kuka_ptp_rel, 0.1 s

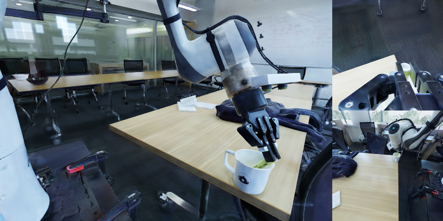R joints -3 23 -12 -125 -52 138 -54, 508 -250 120, -10 -59 -80, -99 16 0, 18. Camera 81 -368 345, 60 74 -31, 78 -62 3

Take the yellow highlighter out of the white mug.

PTP_REL {A1 -2.39, A2 -2.05, A3 0.80, A4 0.32, A5 5.95, A6 0.26, A7 -6.92}
GRIP(0.4)
